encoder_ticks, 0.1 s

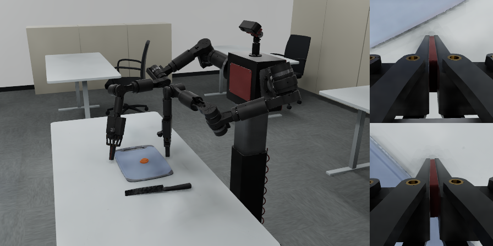R joints -28 79 84 -34 38 72 -29, 705 -95 22, 24 27 -93, 73 -69 -2, 0. L joints 13 102 -36 -52 -61 88 -54, 412 -43 19, -2 -10 -99, -39 -92 11, 0. Camera 933 1681 854, -32 -88 -34, -94 34 0
1724,2947,2999,1658,2475,2871,1718,0,2195,3204,1642,1460,1354,3050,1431,0

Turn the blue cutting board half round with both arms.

1727,2949,3001,1671,2475,2865,1712,0,2190,3193,1667,1456,1335,3037,1424,0
